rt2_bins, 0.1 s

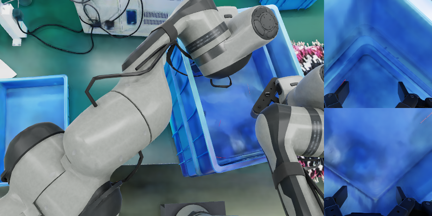R 286 -458 389, -9 -10 -99, 77 -64 -1, 85. L 542 -258 393, 30 13 -94, 76 -63 16, 85. Camera 142 -46 1167, 28 -10 -96, -4 -100 9

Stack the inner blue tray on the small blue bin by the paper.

0 126 126 129 128 128 128 8 130 129 129 128 128 128 10
